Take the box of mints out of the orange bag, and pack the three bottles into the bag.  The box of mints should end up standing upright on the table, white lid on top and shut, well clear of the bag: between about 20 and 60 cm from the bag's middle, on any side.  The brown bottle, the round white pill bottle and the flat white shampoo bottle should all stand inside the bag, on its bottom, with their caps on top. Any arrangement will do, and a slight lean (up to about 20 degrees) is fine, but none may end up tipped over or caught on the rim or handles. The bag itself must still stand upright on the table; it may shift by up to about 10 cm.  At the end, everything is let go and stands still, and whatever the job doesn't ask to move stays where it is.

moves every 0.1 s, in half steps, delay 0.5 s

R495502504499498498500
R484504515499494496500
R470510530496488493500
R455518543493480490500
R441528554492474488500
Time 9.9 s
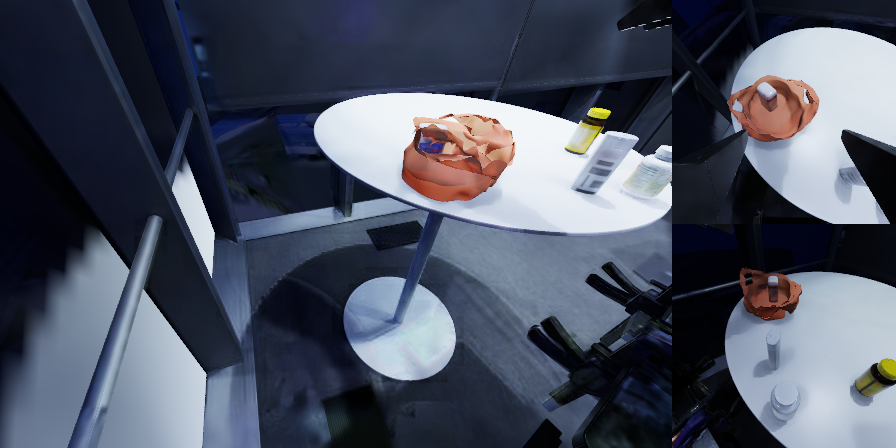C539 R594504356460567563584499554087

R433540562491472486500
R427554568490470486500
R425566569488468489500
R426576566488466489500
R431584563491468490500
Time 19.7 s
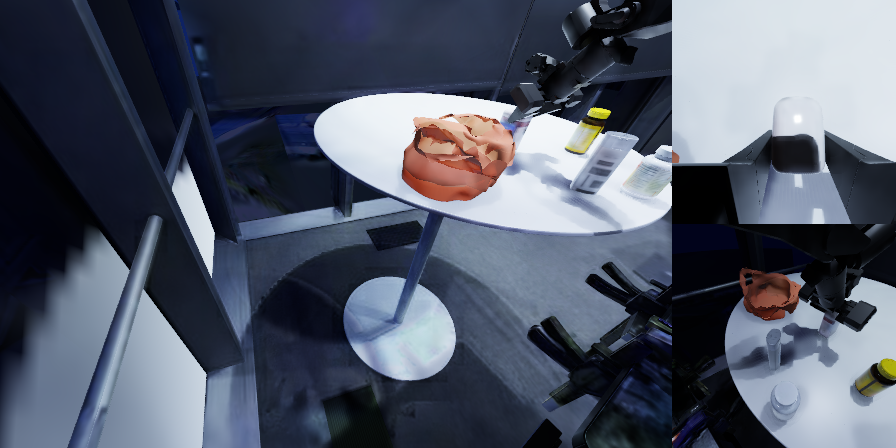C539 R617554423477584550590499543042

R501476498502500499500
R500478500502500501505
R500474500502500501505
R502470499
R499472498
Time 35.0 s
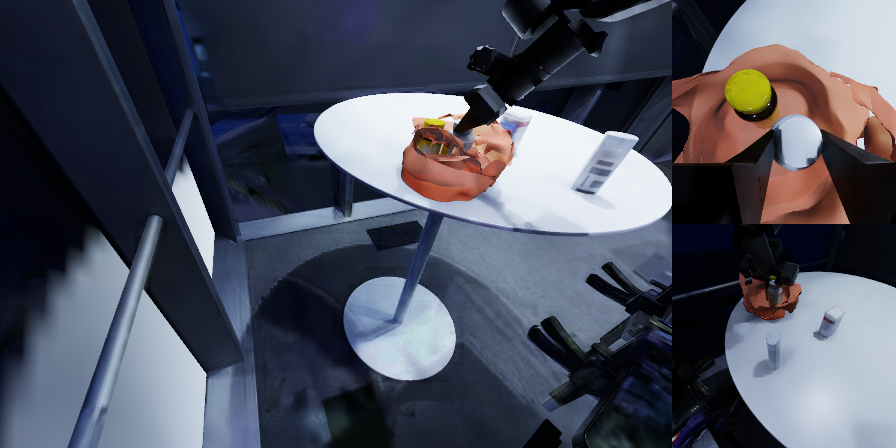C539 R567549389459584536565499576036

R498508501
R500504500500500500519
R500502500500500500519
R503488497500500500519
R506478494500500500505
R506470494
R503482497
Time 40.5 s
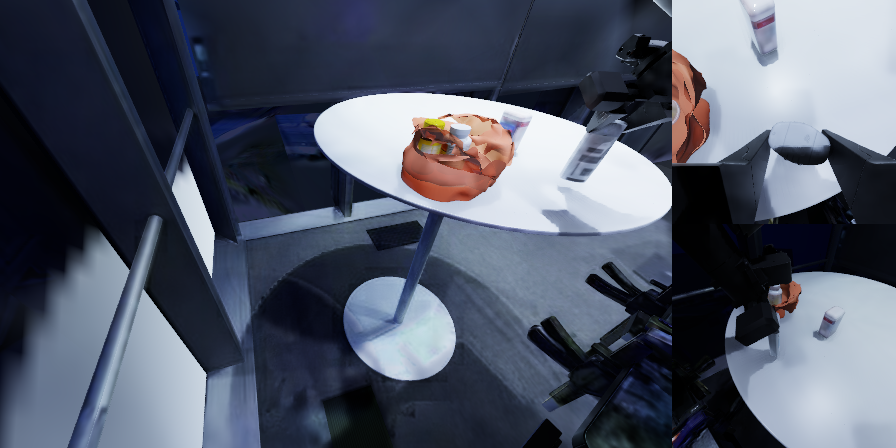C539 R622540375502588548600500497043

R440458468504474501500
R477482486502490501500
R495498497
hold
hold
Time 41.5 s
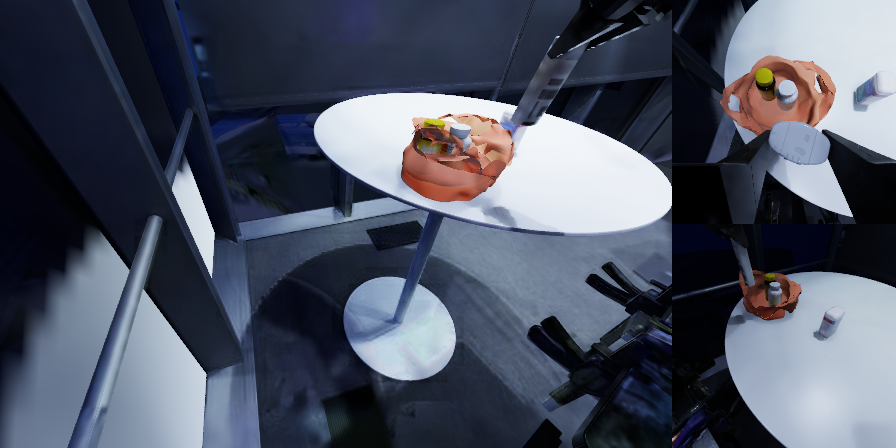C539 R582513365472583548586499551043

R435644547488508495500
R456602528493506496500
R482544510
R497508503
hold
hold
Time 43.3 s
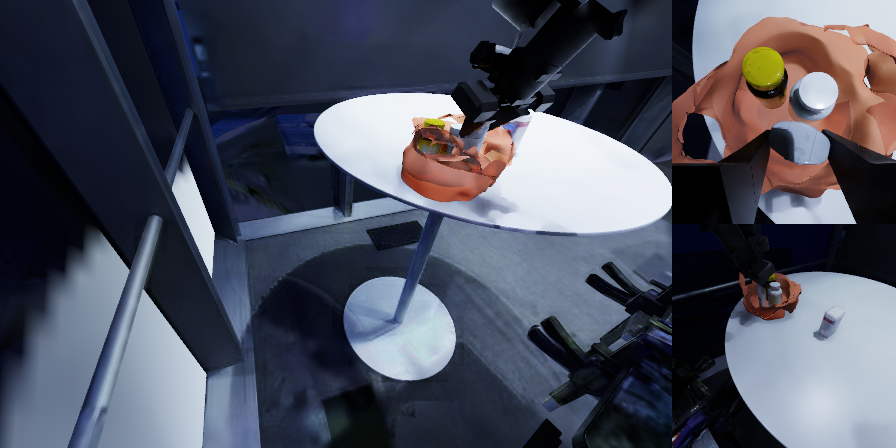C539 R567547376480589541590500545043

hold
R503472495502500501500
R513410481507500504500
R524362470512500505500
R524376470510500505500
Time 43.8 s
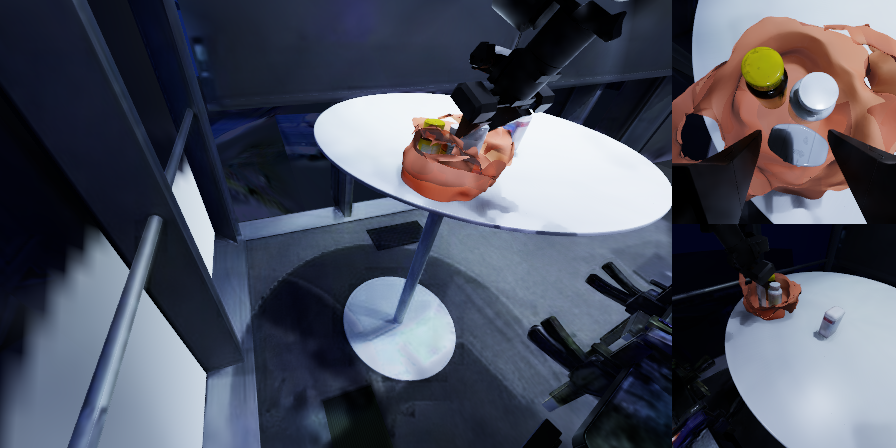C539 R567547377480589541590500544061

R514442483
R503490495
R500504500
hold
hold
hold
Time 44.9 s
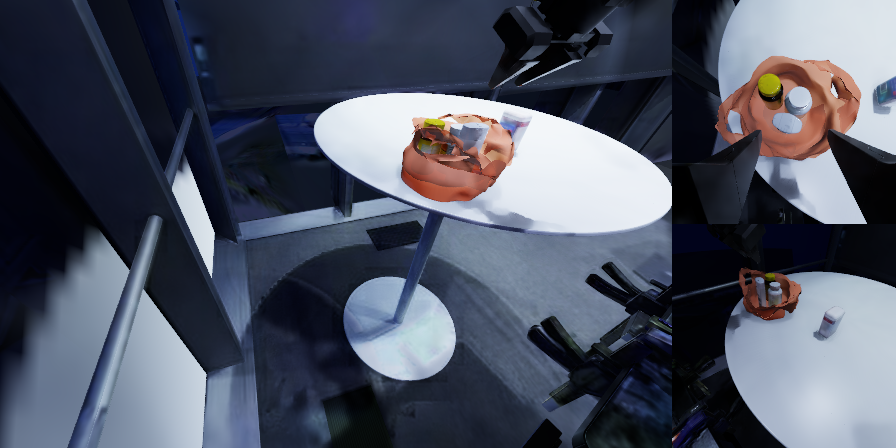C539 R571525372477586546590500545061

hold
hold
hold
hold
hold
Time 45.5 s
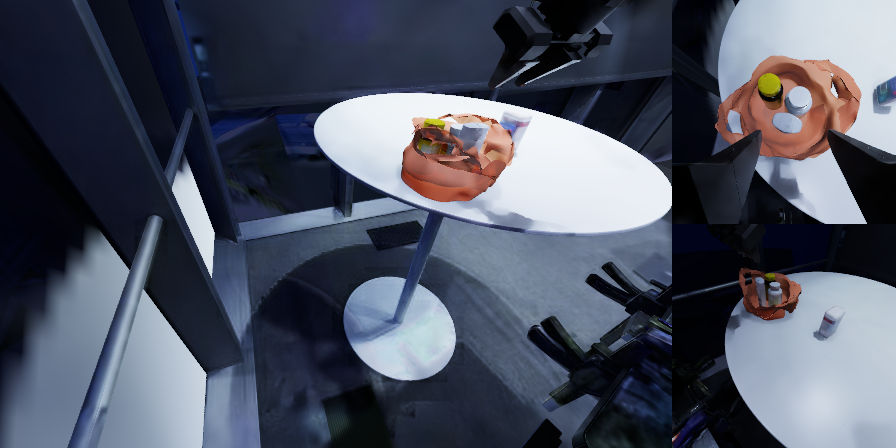C539 R571525372477586546590500545061

done
